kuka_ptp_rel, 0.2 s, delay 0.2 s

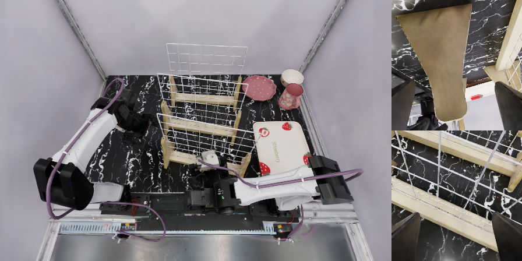R joints 95 83 55 -45 73 64, 127 -29 166, 95 18 -27, 22 -97 14, 73. L joints -11 76 65 -68 13 -87, 231 188 158, 14 -26 -96, 95 -23 20, 84. Camera -142 -5 854, 51 3 -86, 4 -100 -1

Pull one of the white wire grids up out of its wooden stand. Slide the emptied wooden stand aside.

R: PTP_REL {A1 0.09, A2 0.15, A3 0.17, A4 -0.34, A5 -0.14, A6 0.47}
R: GRIP(74.1)
L: PTP_REL {A1 -0.11, A2 -0.28, A3 -0.24, A4 0.32, A5 -0.19, A6 0.01}
L: GRIP(83.0)
